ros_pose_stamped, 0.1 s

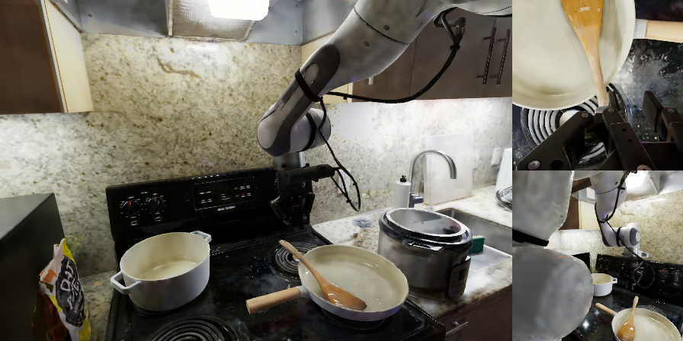R 552 34 242, -15 -3 -99, 7 100 -4, 30. Camera 5 430 584, 86 -44 -25, -46 -89 -3
pose: {position: {x: 0.5515, y: 0.0340, z: 0.2424}, orientation: {x: -0.038, y: -0.996, z: 0.018, w: 0.075}}
gripper: {position: 0.0303}

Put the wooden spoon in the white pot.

pose: {position: {x: 0.5384, y: 0.0186, z: 0.2176}, orientation: {x: 0.015, y: -0.996, z: 0.014, w: 0.091}}
gripper: {position: 0.0350}
